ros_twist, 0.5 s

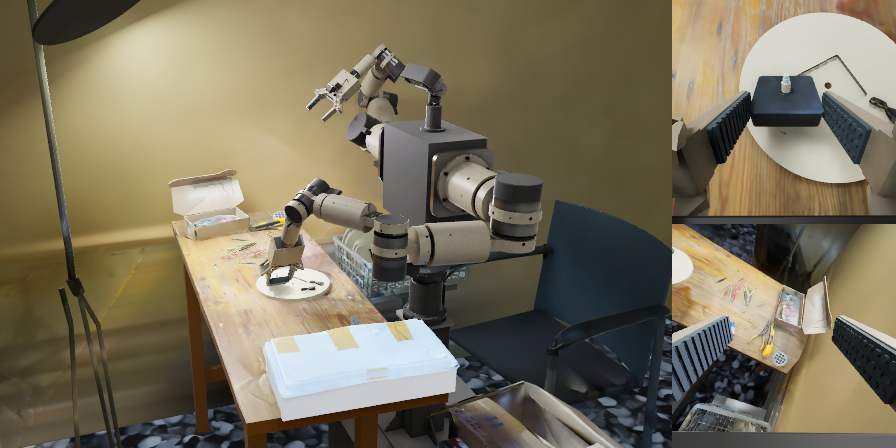R 178 -514 391, 76 4 -64, 34 -88 34, 76. L 461 8 50, 0 -59 -81, -100 0 0, 56. Camera 901 1678 835, -32 -88 -34, -94 34 0

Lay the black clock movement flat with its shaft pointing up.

right_twist: {linear: {x: 0.000, y: 0.000, z: 0.000}, angular: {x: 0.00, y: 0.00, z: 0.00}}
right_gripper: {position: 0.076}
left_twist: {linear: {x: 0.000, y: 0.030, z: -0.043}, angular: {x: 0.00, y: 0.00, z: 0.00}}
left_gripper: {position: 0.015}
